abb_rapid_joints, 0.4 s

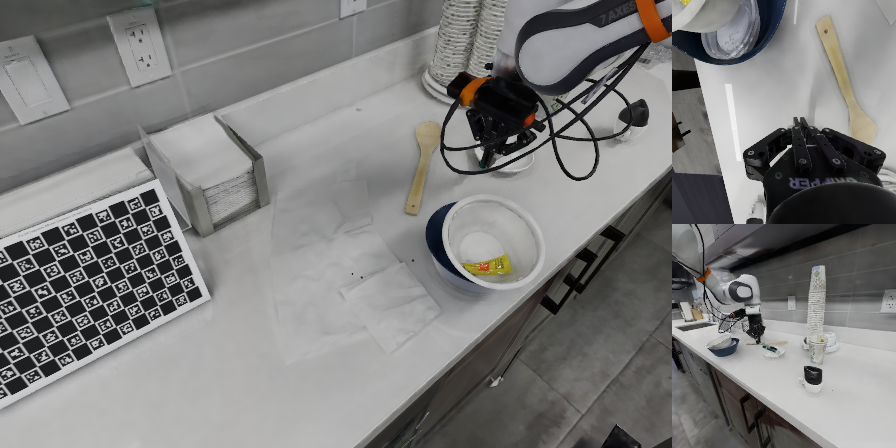R joints -8 18 6 -118 -4 135 87, 588 -28 67, -1 -1 -100, 100 8 -1, 8. Camera 262 607 590, 52 -43 -74, -62 -79 2
MoveAbsJ [-8.2,17.7,5.8,-117.6,-4.4,134.9,87.1], vmax, fine, tool0;
g_MoveTo 8.1;

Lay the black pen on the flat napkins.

MoveAbsJ [-0.4,17.5,9.8,-112.0,-7.9,129.6,89.7], vmax, fine, tool0;
g_MoveTo 0.2;
